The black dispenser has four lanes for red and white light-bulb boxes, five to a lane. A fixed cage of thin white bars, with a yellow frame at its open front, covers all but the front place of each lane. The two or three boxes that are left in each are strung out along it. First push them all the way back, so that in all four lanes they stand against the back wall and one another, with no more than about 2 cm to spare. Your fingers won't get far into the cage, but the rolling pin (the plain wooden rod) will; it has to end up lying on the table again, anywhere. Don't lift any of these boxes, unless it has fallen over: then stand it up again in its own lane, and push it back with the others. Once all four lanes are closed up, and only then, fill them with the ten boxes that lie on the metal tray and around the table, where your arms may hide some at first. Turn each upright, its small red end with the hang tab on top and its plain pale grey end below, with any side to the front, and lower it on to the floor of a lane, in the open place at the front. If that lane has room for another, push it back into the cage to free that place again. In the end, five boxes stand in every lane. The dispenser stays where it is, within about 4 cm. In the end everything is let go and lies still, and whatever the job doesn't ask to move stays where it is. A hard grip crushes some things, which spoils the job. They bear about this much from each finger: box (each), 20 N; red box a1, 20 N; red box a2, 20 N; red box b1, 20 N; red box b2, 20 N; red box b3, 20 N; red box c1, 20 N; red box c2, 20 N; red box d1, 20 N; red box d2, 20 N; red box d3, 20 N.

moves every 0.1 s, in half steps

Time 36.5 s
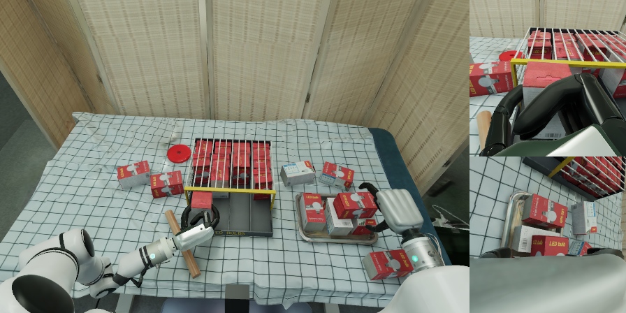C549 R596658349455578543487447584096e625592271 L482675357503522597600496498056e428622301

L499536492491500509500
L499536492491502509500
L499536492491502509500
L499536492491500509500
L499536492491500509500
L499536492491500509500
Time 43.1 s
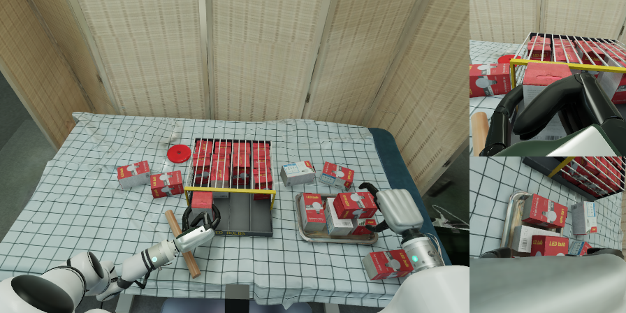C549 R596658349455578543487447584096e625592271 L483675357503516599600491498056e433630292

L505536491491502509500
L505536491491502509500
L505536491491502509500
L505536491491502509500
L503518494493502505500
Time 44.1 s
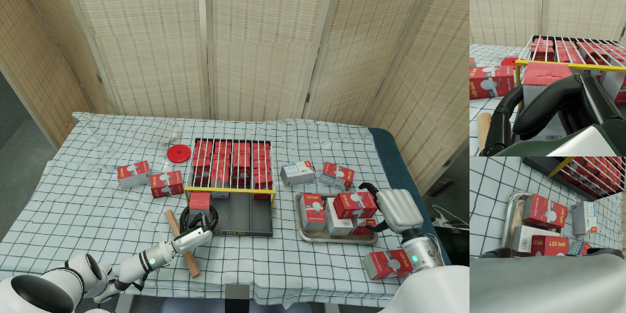C549 R596658349455578543487447584096e625592271 L481675356502513599600493499056e432630291

L501520496
L503524496
L503528496
L503530494493500507500
L503530494493500507500
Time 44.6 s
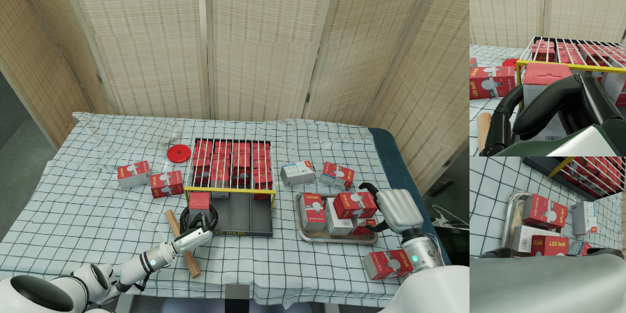C549 R596658349455578543487447584096e625592271 L481675356501511599600492500056e435633287

L503528494493502507500
L503528494493502507500
L503528494493502507500
L503528494493500507500
L503528494493500507500
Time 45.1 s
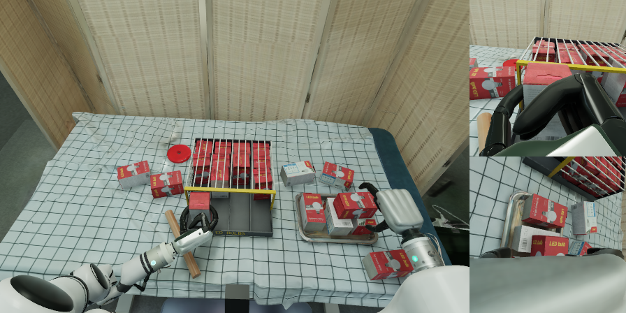C549 R596658349455578543487447584096e625592271 L481675356500511599600493501056e435633287

L503528496491502507500
L503528494491502507500
L503528494493502507500e505506491
L503528494493502507500e508508487
L503528494493502505500e506508487
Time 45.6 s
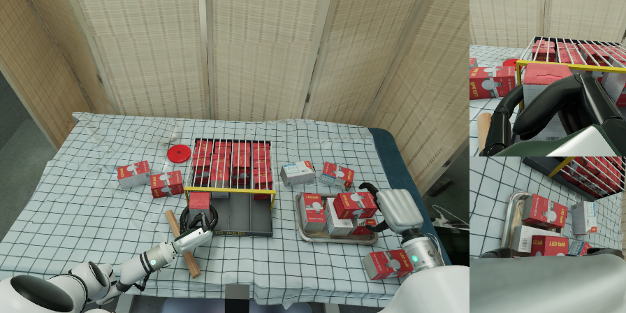C549 R596658349455578543487447584096e625592271 L481675357501512599600493500056e434632288

L503528494493502505500e506506489
L503528492493502507500
L503528492493502507500
L505528493493502507500
L505528495493502507500
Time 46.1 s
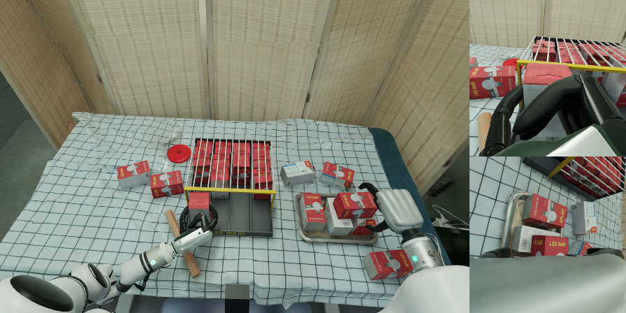C549 R596658349455578543487447584096e625592271 L481675356500512599600492500056e435633287

L505528495493502507500
L495516495482506512500
L486506496470508516500
L482514499472508514500e432420567
L479524503482506512500
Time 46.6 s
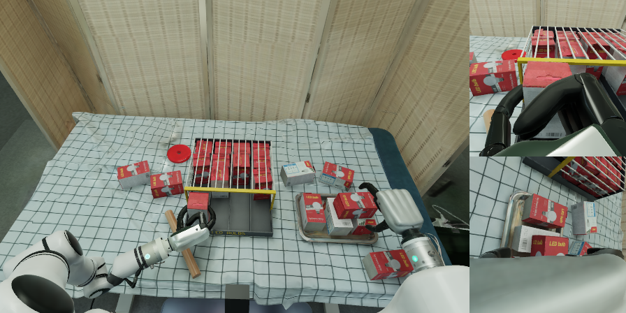C549 R596658349455578543487447584096e625592271 L480675356504524597600496497056e424621298

L486526502491502509500
L488532500495500509500
L490536501495498509500
L490542499495498507500
L490544499493498507500
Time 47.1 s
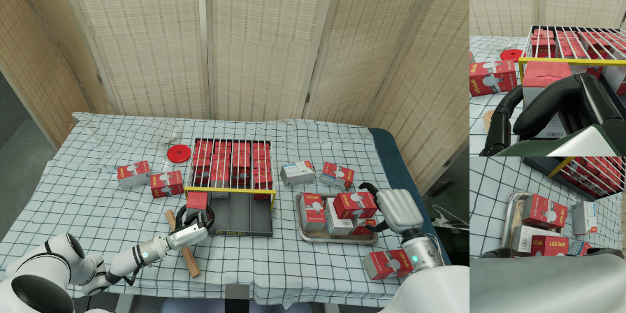C549 R596658349455578543487447584096e625592271 L479675357506523597600495495056e425622297

L493548495492498511500
L493552495490498511500
L493554495490498511500
L495552493488498512500
L495552493488500512500
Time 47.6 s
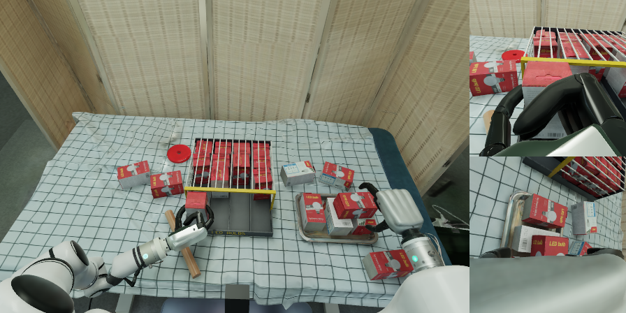C549 R596658349455578543487447584096e625592271 L478676357505522598600494496056e426625295

L497552494488500512500
L497552492488500512500
L497550492488500514500
L497550492488500514500
L497550492488500512500
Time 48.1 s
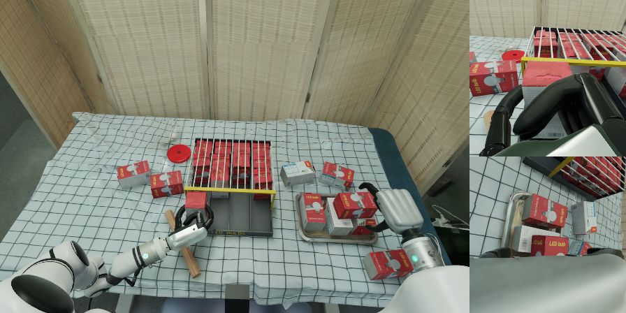C549 R596658349455578543487447584096e625592271 L478676357504521598600494497056e426625295

L497550492488500512500
L497550492488500512500
L497550492488500512500
L497550492488502512500
L497550492486500512500
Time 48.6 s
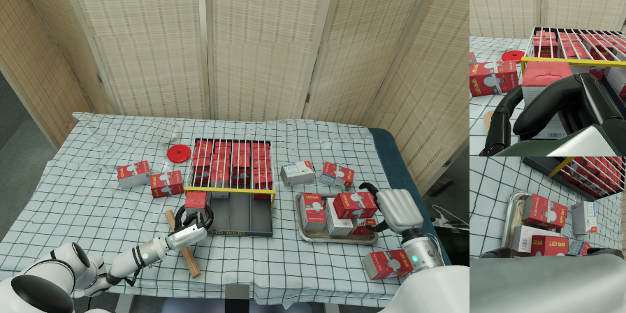C549 R596658349455578543487447584096e625592271 L478676357505521598600494497056e427626294

L497550492486500512500
L500500500500500500500
hold
L500494500
L500494500
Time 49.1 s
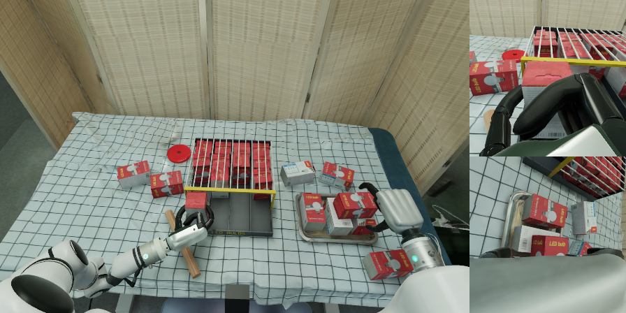C549 R596658349455578543487447584096e625592271 L478675357504522597600494497056e426625295

L498496502e495492507
hold
hold
hold
hold
L498488500500500502500
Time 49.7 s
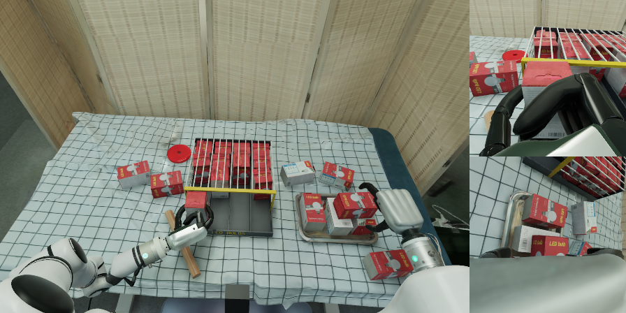C549 R596658349455578543487447584096e625592271 L478675357504522597600495497056e425623296

L496480497499500504500
L491486495497500510500
L489494492496500514500
L493510495497500510500
L496522499
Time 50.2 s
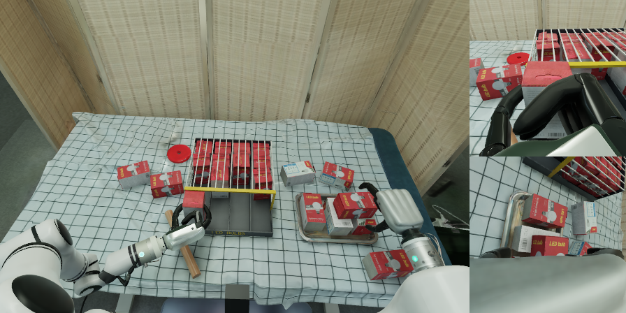C549 R596658349455578543487447584096e625592271 L477673356503524597600501497056e420616301

L498520500
L500516498
L500514498
L501516496
L501512496
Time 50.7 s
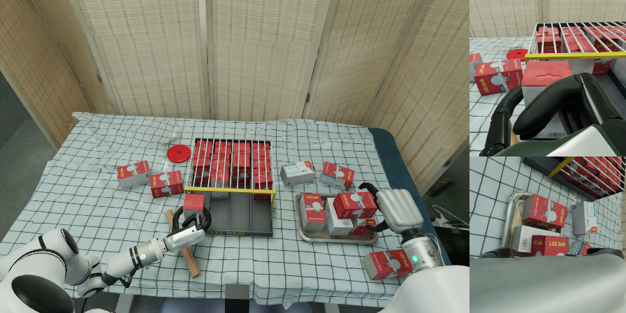C549 R596658349455578543487447584096e625592271 L476677356502524597600502497056e422620298

L501512496
L500514498
L502514498
L503508496
L501502496
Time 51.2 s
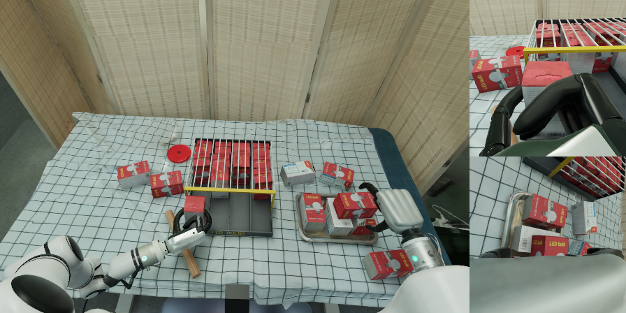C549 R596658349455578543487447584096e625592271 L477679356503524597600502497056e424623297

hold
hold
hold
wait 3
L500500500500500500515
L500500500500500500515
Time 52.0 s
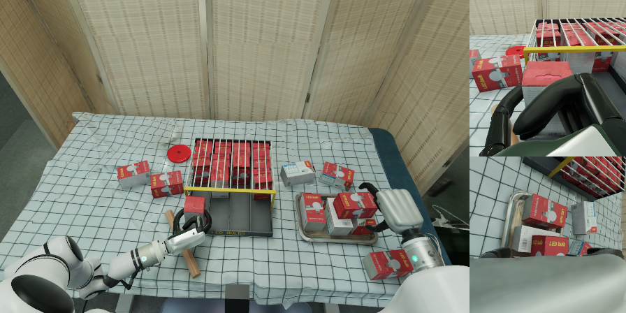C549 R596658349455578543487447584096e625592271 L477679356503524597600502497058e424623296

L500500500500500500507
hold
hold
hold
L500492472500500500508
L498484445500500500508
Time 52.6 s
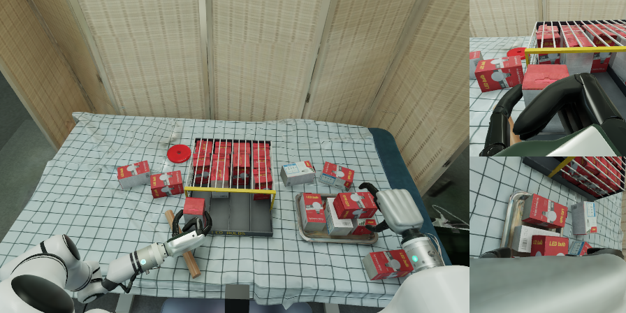C549 R596658349455578543487447584096e625592271 L477678352502523597600502497064e422621297

L498488441488500498500
L497490449482500498496
L498510473474502498494
L497530492466502499488
L497542506465500503488
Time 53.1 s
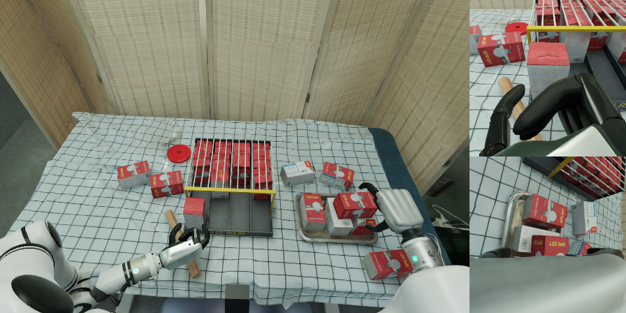C549 R596658349455578543487447584096e625592271 L476680343504544590600499496057e417614300

L501548508465500503488
L502546514465500503488
L501540518465500503488
L502530533471500502488
L502524543477500503488
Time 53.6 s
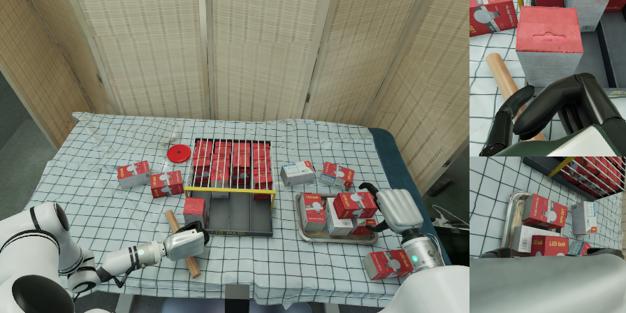C549 R596658349455578543487447584096e625592271 L476691348503570572600499497031e420609307

L502512559490500503493
L503502563
L504498543
L505500533
L505502533
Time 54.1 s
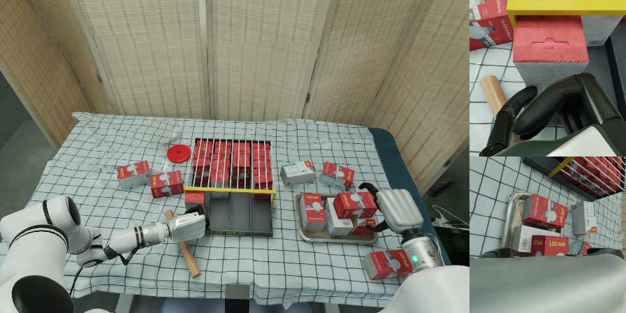C549 R596658349455578543487447584096e625592271 L476692360502572570600500498026e424609310

L507500533
L506500527
L505500523
L506500517
L506500513
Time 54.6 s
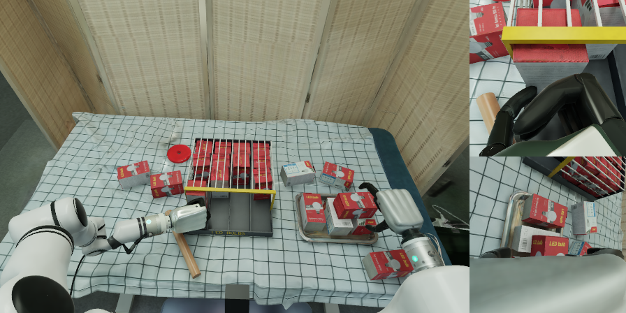C549 R596658349455578543487447584096e625592271 L476692367502571570600500498026e426610310

L506500513
L504500513
L504502513
L505502511
L506502503
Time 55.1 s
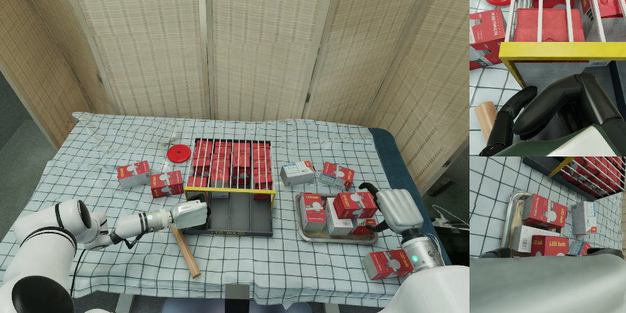C549 R596658349455578543487447584096e625592271 L476692370502571570600500498026e427611310

L504500499
L504500499
L504500499
hold
hold
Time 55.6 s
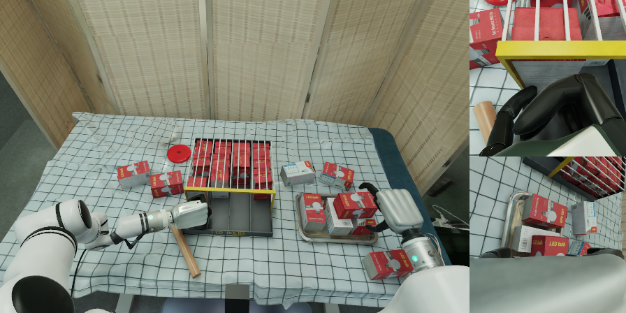C549 R596658349455578543487447584096e625592271 L477692369502571570600500497026e427611310

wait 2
L496490473496494497500
L491480446495488495500
L489480452493488495500
L478482467487480492509
L472480470482472487509
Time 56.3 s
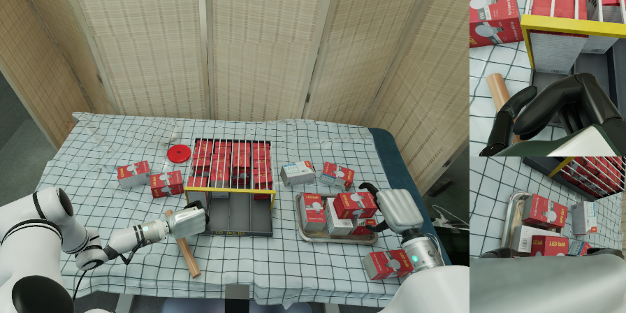C549 R596658349455578543487447584096e625592271 L475687359498576565599495509027e421603311

L470480472480468485509
L467478477482466485508
L464478483484466488512
L463478487484466488510
L463478493484466488512
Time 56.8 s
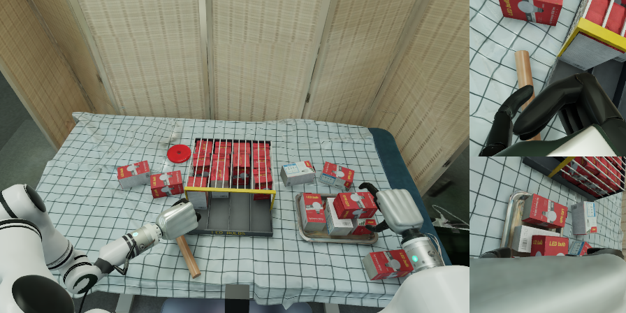C549 R596658349455578543487447584096e625592271 L467682353491586550592487538039e412598308

L464478495484466488510
L463480503484466488513
L463480507484466486510
L462480511486466486512
L462482513486466488510
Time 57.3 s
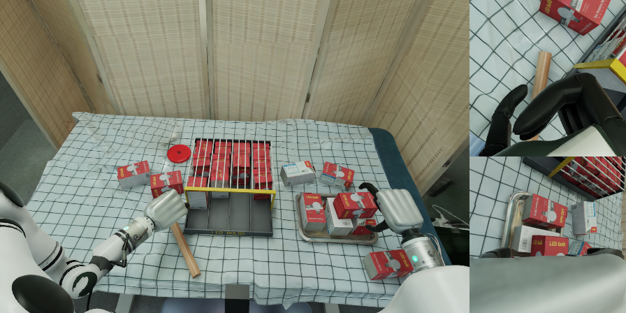C549 R596658349455578543487447584096e625592271 L459677354489593534574485565055e407592305

L463482519486464488513
L464484523486464486510
L466488528486466484512
L465488532486466486510
L469488536488466486512
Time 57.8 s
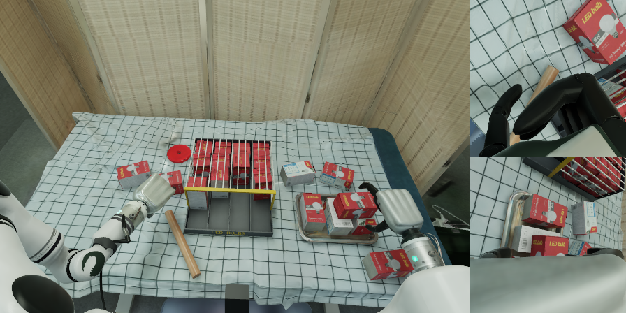C549 R596658349455578543487447584096e625592271 L450674360494598518548487586070e406587306

L470490538488468484510
L470494540488468484512
L470496544490466484509
L473500547490466484508
L475502549490466482506
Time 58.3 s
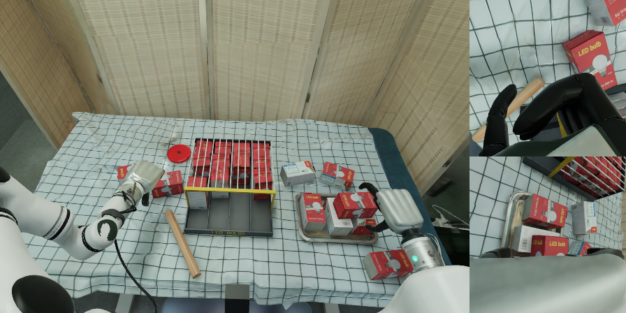C549 R596658349455578543487447584096e625592271 L443673371505600508519491598083e408583308

L477506551492466483500
L476510553492466483500
L485514548492470483500
L488514543494474485500
L493514533496480487500
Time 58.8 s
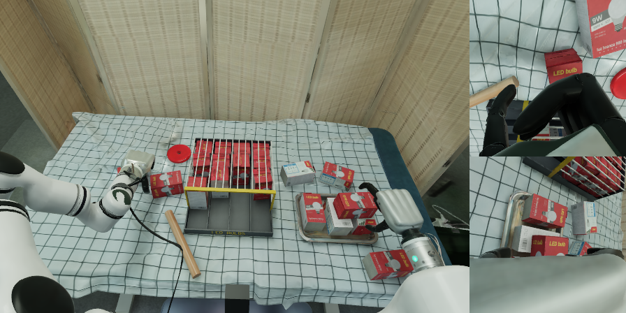C549 R596658349455578543487447584096e625592271 L437676383517598505491497600084e412583312

L494512527497484490500
L497512522497488492500
L498510518497490492500
L500508514499492494500
L498506512499492496500
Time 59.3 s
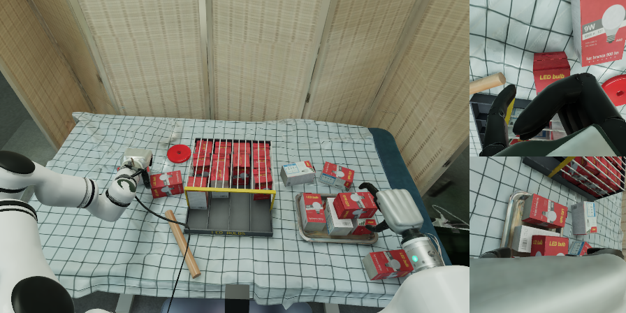C549 R596658349455578543487447584096e625592271 L436678388522597505481499598084e415585314

L501506510499492496500
L498506512499494496500
L498506512499494496500
L499504508
L504502503
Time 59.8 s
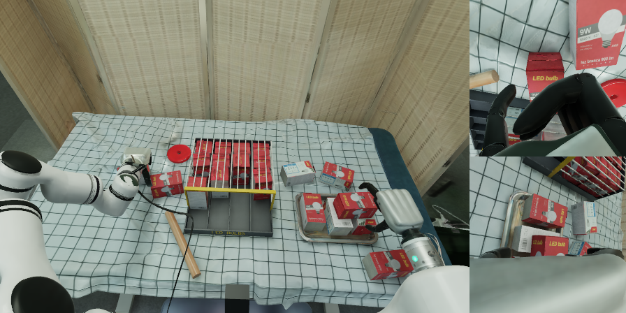C549 R596658349455578543487447584096e625592271 L435679391525597505477501597084e416586315

hold
hold
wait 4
L504522501
L508546501
L510560497
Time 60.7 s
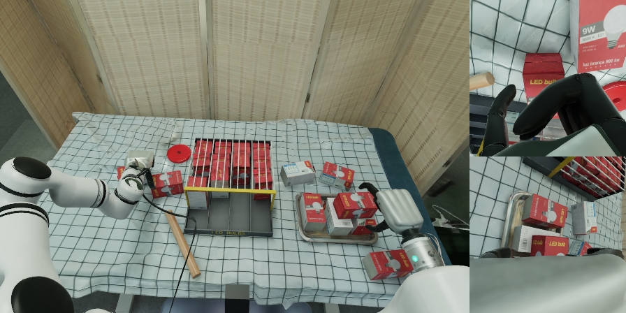C549 R596658349455578543487447584096e625592271 L437685391525597506476500597084e418591315

L506558497
L505542497
L503526496
L500512498500500498494
L498506498500500498494
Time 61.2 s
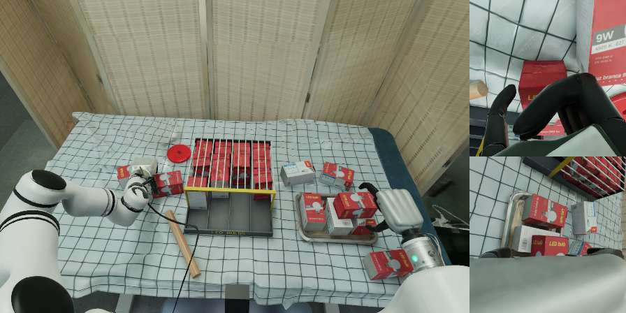C549 R596658349455578543487447584096e625592271 L438692391525597506477501597084e421598314

L498502498500500500488
L498502500500500500488
L498502500500500500488
L498500498500500500488
L500500498500500500488
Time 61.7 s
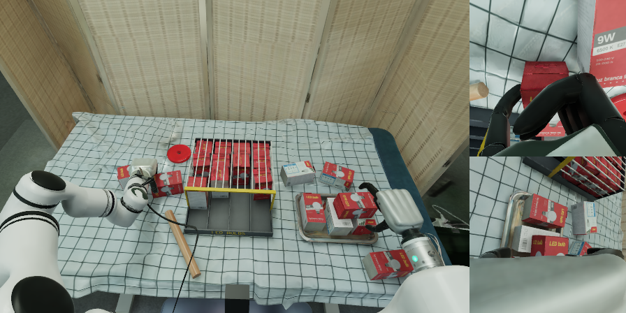C549 R596658349455578543487447584096e625592271 L438693391526597505477501597060e421598314

L498500500500500500488
L498500502500500500488
L498500500500500500488
L500500500500500500494
L500500500500500500494
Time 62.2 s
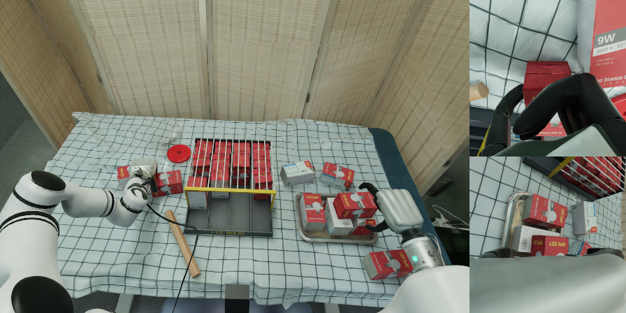C549 R596658349455578543487447584096e625592271 L438693391526597505477501597056e420597314

L499470496503504505494
L497442494507508509504
L488438488514514516500
L483450477517522523500
L486460468519526525500
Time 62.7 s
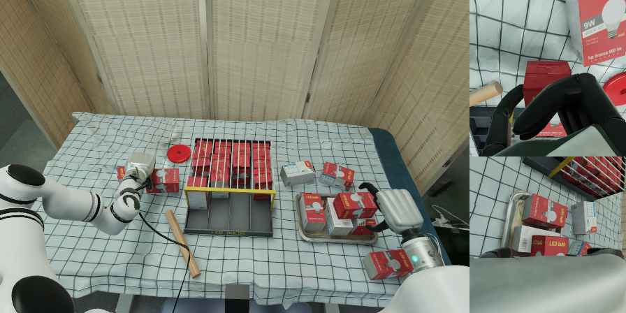C549 R596658349455578543487447584096e625592271 L437681387515598512491489599056e415592312

L488458472519526525500
L490460468519526525500
L493458467519526525500
L497462463519526525500
L499462465519526525500
